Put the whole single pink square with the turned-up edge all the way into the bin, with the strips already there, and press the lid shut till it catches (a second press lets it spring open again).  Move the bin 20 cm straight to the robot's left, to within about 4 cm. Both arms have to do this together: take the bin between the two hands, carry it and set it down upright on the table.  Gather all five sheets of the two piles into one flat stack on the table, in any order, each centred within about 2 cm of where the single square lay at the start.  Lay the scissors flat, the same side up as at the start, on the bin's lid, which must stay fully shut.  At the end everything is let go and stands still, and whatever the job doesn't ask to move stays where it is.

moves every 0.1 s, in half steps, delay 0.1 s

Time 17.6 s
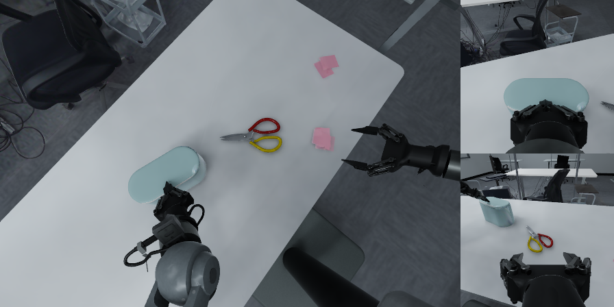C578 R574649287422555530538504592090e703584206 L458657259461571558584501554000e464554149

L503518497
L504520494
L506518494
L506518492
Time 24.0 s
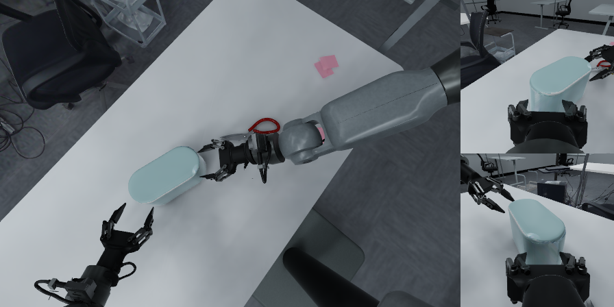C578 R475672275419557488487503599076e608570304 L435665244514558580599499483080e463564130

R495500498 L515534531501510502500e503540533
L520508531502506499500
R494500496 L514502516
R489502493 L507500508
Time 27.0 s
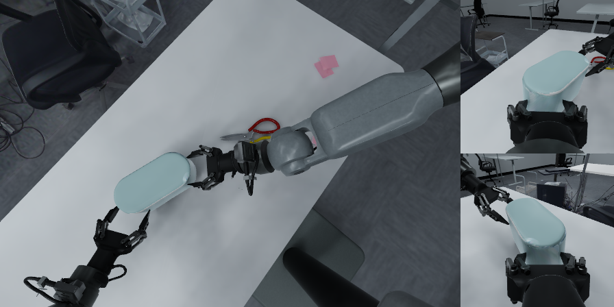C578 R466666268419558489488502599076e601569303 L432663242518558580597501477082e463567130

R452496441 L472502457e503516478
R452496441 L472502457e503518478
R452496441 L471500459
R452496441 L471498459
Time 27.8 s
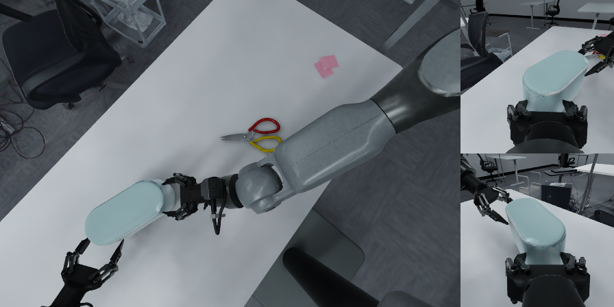C578 R448666247419558489488502599076e580574295 L414664221518558579597501476082e464572124

R452494441 L471500459
R455512444 L472518461e505536509
R456530448 L474536467e505552521
R473532465 L490536484
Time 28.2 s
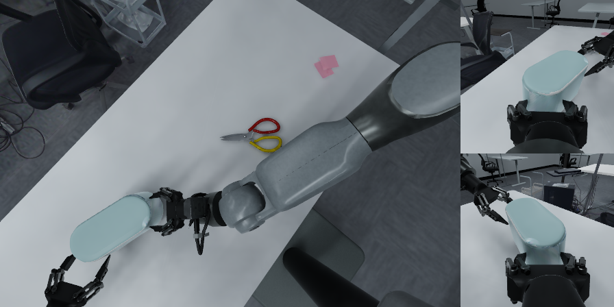C578 R441668239419558488487502599077e573577291 L407666213518558580597501476082e465575125

R487520481 L504524501
R495514493 L513516512
R496516495 L515518514
R511514502e515518505 L505512502
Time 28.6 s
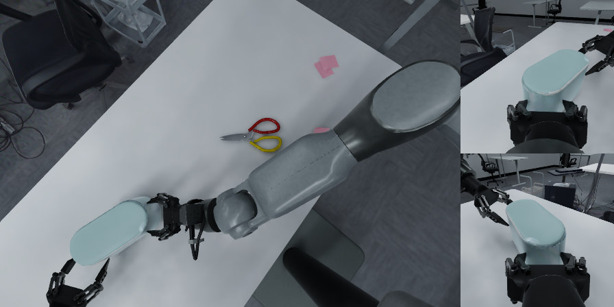C578 R439672237419557489488502599077e570580288 L405671210517558580597502477082e466581128

R528510507e527514516 L495506491
R546504516 L476500474
R557502529 L458498458
R558488537 L449482450
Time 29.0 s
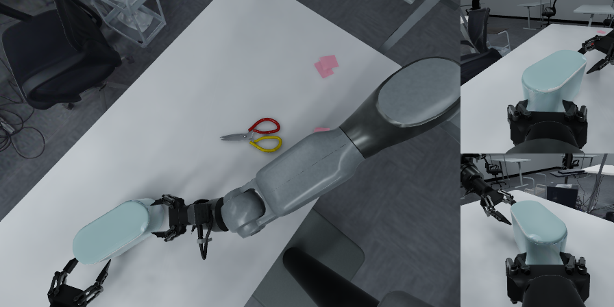C578 R445671236418556486485503599076e575581291 L404671207523556579596499473081e466585134

R553476536 L449464452499494504500
R545456533 L456444460
R543448532 L465434466e492474488
R526468525 L476456479e496484495
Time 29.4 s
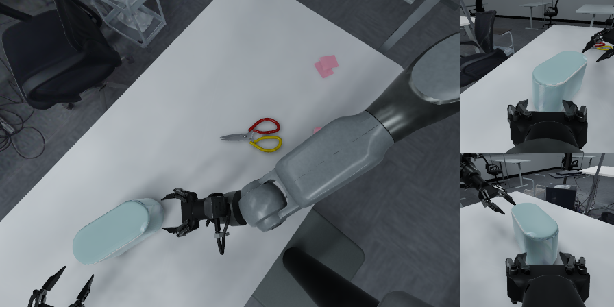C578 R453664239419556486485503599076e582576296 L397664200521557580597501475081e467587136

R510492518 L491484493e499500504
R507508513
R507510513 Le501506508
R507510513 L492498496e502506512
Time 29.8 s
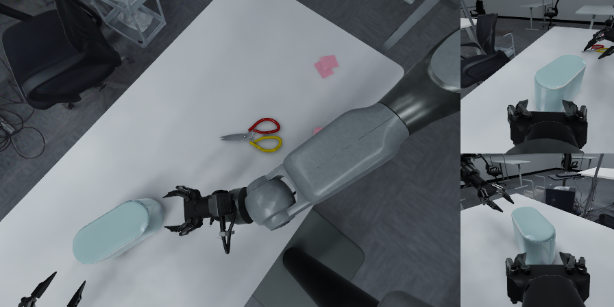C578 R454660241418556486486503599076e585573298 L396661199521557580597501474081e466584135

R507512513 L492498496e502506512
R505508509 L497500497
R502506506 Le501506510
R501506504 Le501506510
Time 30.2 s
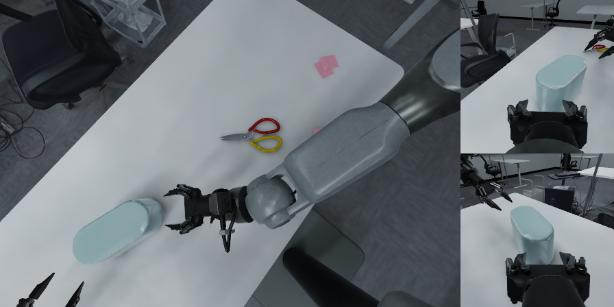C578 R455660242419557487486503599076e585573298 L395660199520557580597501475081e466584135

R501504502 Le501506510
Le501506510
Le501506510
Le501506510
R505500515498506501500e508500504 Le501506510
R522496556490524501500e530500513 Le501506510
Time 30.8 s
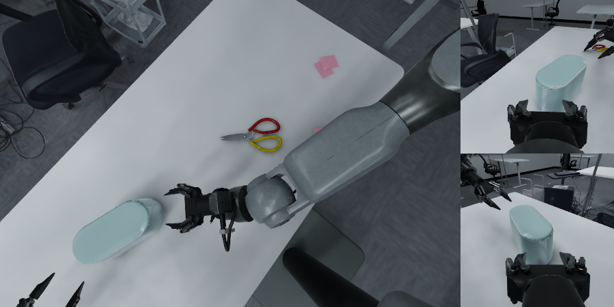C578 R455661243419557488487503599076e586573298 L395660199520557580597501475081e466584135

R552496611479548501500e561500523 Le501506510
R592506665473572497500e591498529 Le501506510
R645524701469590492500e616498529 Le501506510
R707542707466604487500e636494526 Le501506510
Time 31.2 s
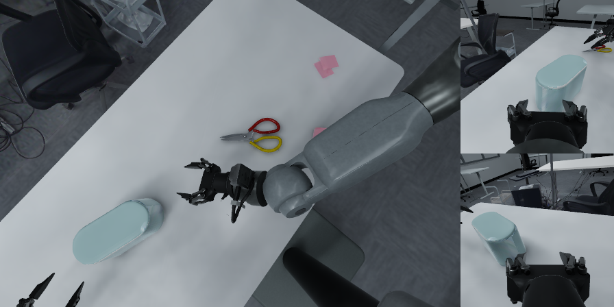C578 R471662274421559517535520592076e601573302 L395660199520557580597501475081e466584135

R768560690463614479500e648492518 Le501506510
R678538601478568485500e594494507 Le501506510
R699542566478566480500e594492501 Le501506510
R773552546469590471500e612488492 Le501506510
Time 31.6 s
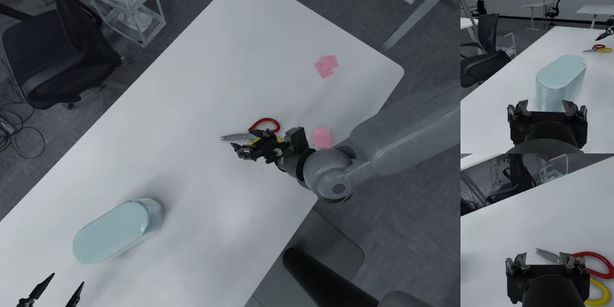C578 R509672300447573544580526554076e621572305 L395660199520557580597501475081e466584135

R700538527477562478500e587490493 Le501506510
R686526492477554478500e581490489 Le501506510
R718524462473566471500e583488483 Le501506510
R712516446474562473500e584488481 Le501506510
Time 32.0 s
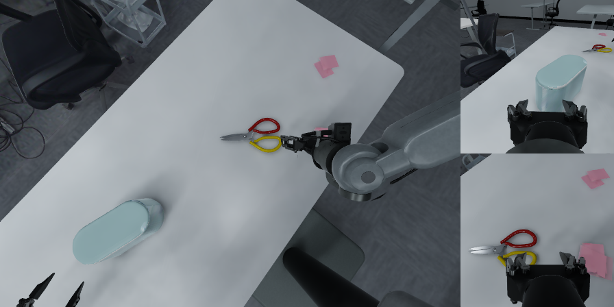C578 R554680303485588546599514505076e636571304 L395660199520557580597501475081e466584135

R625504458484536484500e554492485 Le501506510
R550498485494514494500e523498494 Le501506510
R508498497 Le501506510
Le501506510
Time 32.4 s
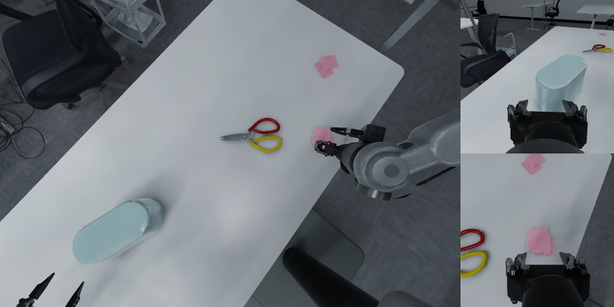C578 R578683297505593537598503481076e647569301 L395660199520557580597501475081e466584135

Le501506510
Le501506510
Le501506510
Le501506510
Le501506510
Le501506510
R502516516500500500513 Le501506510
R504528528500500500513 Le501506510
R509526526501500497510 Le501506510
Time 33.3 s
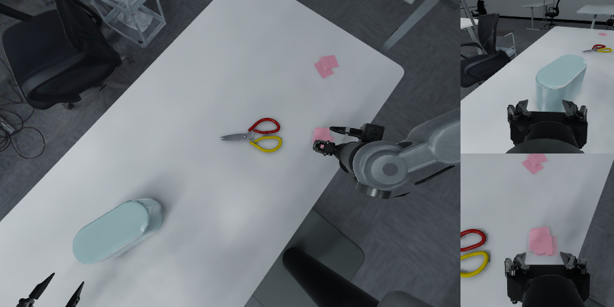C578 R577685300504593537598504482086e647569301 L395660199520557580597501475081e466584135

R509522520 Le501506510
R506522517 Le501506510
R506520517 Le501506510
R507516513 Le501506510
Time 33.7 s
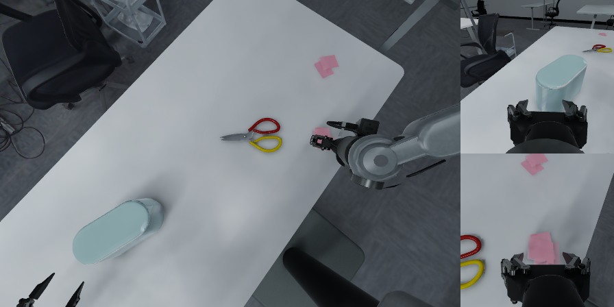C578 R578688303504592538598503481088e647570301 L395660199520557580597501475081e466584135

R506514511 Le501506510
R505512507e509510497 Le501506510
R503512503e507512495 Le501506510
R503514501 Le501506510
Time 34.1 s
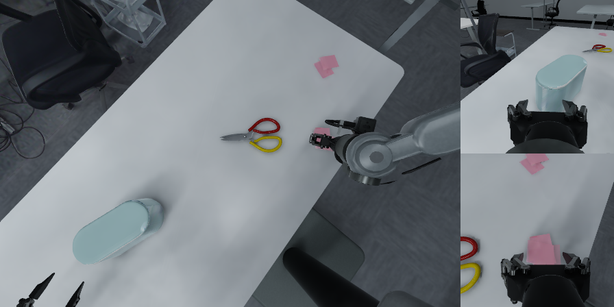C578 R578691305504592538598503482088e647572301 L395660199520557580597501475081e466584135

R503514501 Le501506510
R501510502 Le501506510
R500506500 Le501506510
Le501506510
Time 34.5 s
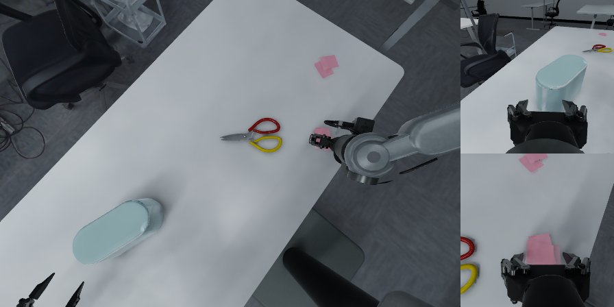C578 R579693305505593538598503481088e647573300 L395660199520557580597501475081e466584135

Le501506510
Le501506510
R500500500500498500495 Le501506510
R499500498500498500495 Le501506510
R499498498500500500493 Le501506510
R501498497500500500493 Le501506510
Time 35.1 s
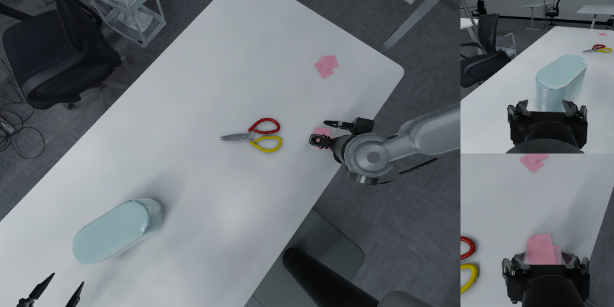C578 R578693305504592538598503482084e647573300 L395660199520557580597501475081e466584135

R501498497500500500493 Le501506510
R499498498500500500493 Le501506510
R499500498500500500493 Le501506510
R500500500500500500493 Le501506510
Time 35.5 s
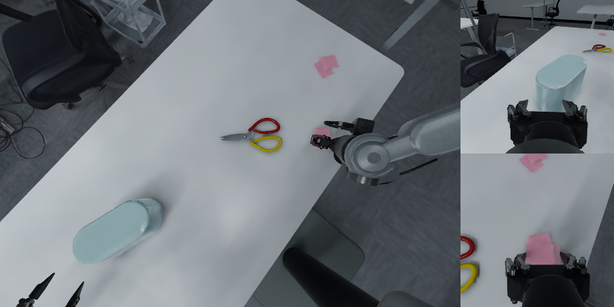C578 R579692305505592538598503482075e647573300 L395660199520557580597501475081e466584135

R498500501500500500493 Le501506510
R498500501500500500493 Le501506510
R498500501500500500493 Le501506510
R497502499500498500493 Le501506510
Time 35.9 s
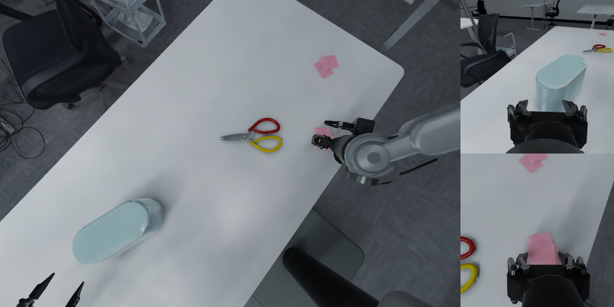C578 R579692305505592538598502481068e647573300 L395660199520557580597501475081e466584135

R497502499501498502493 Le501506510
R497502499501498502493 Le501506510
R502502499500500500493 Le501506510
R502502499498500501494 Le501506510
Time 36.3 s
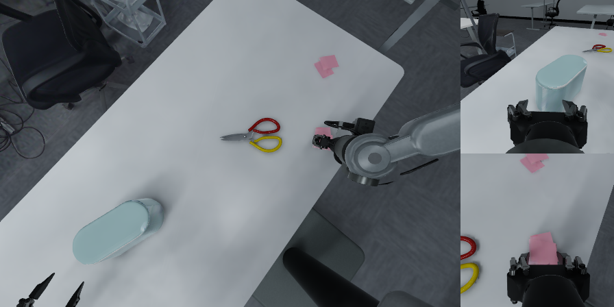C578 R578692305504592538598503482062e647573300 L395660199520557580597501475081e466584135

R502502499498500501495 Le501506510
Le501506510
Le501506510
R500502500500500500506 Le501506510
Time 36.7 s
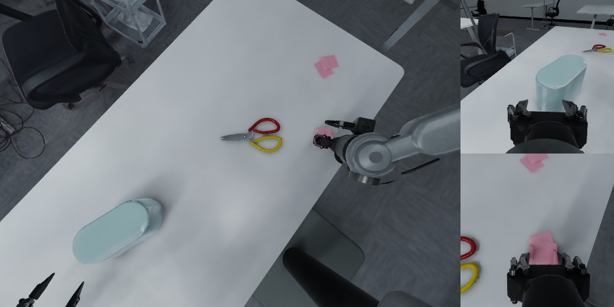C578 R578692305504593538598503482061e649572300 L395660199520557580597501475081e466584135

R499490498 Le501506510
R502478499 Le501506510
R500446500 Le501506510
R499420503 Le501506510
R493442505 Le501506510
R494476506 Le501506510
